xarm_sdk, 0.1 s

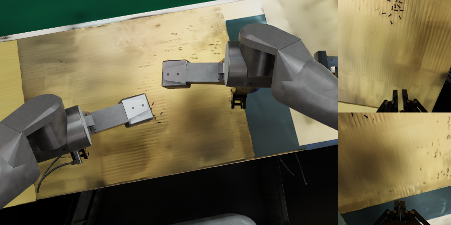R 483 -176 35, 6 -5 -100, 96 -26 7, 2. L 442 146 46, 7 5 -100, -98 -16 -7, 8. Camera 298 -6 968, 17 -3 -98, -19 -98 0
right.set_servo_cartesian([483.0, -176.0, 35.4, 176.1, 1.9, 74.8])
right.set_gripper_position(19)
left.set_servo_cartesian([442.0, 146.1, 46.0, -175.7, 2.0, -80.6])
left.set_gripper_position(101)

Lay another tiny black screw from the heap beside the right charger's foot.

right.set_servo_cartesian([496.8, -236.7, 30.6, 174.2, 3.5, 75.7])
right.set_gripper_position(0)
left.set_servo_cartesian([455.4, 94.5, 35.2, -177.7, 0.5, -72.2])
left.set_gripper_position(110)
